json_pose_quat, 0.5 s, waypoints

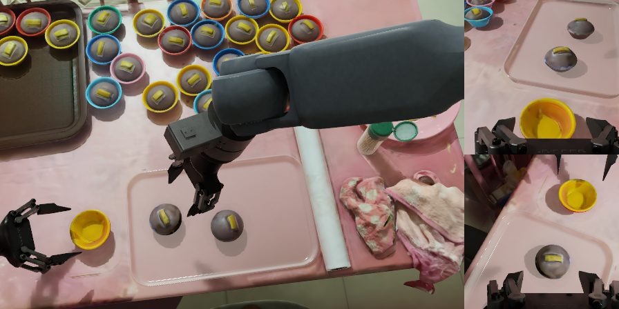R 336 112 131, -17 40 -90, 92 40 0, 66. L 314 317 64, 17 -72 -67, -97 -23 0, 84. Camera 121 47 915, 34 -4 -94, -11 -99 0
{"right": {"position": [0.336, 0.112, 0.131], "rotation": [0.185, -0.534, -0.816, -0.122], "gripper": 0.066}, "left": {"position": [0.314, 0.317, 0.064], "rotation": [0.253, 0.718, -0.565, 0.319], "gripper": 0.084}}

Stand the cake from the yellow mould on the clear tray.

{"right": {"position": [0.338, 0.103, 0.141], "rotation": [0.181, -0.536, -0.816, -0.124]}, "left": {"position": [0.311, 0.342, 0.083], "rotation": [0.251, 0.718, -0.564, 0.322]}}
